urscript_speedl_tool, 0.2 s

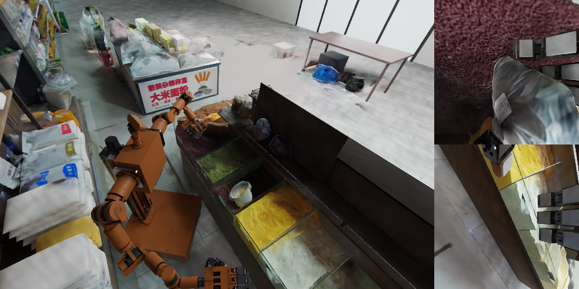R 73 1274 317, 14 96 26, -67 -10 74, 81, tips -132 -43 139, -182 -132 129, -161 -164 127, -137 -191 114. L -207 1387 1674, 66 75 -7, -74 66 13, 54, tips -127 39 143, -181 148 121, -148 168 118, -67 136 105. Base. Head 50 38. Camera 1517, 0 69 72, 100 0 0

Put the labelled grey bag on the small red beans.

speedl(in_tool([0.000, 0.000, 0.000, 0.00, 0.00, 0.00]), a=5) # right
rq_move(75) # right
set_thumb([0.000, 0.000, 0.000]) # right
set_index([0.000, 0.000, 0.000]) # right
set_middle([0.000, 0.000, 0.000]) # right
set_ring([0.000, 0.000, 0.000]) # right
speedl(in_tool([0.031, 0.080, 0.005, 0.01, -0.01, 0.22]), a=5) # left
rq_move(155) # left
set_thumb([0.000, 0.000, 0.000]) # left
set_index([0.000, 0.000, 0.000]) # left
set_middle([0.000, 0.000, 0.000]) # left
set_ring([0.000, 0.000, 0.000]) # left
set_base([0.000, 0.000, 0.00])
set_head([0.00, 0.00])
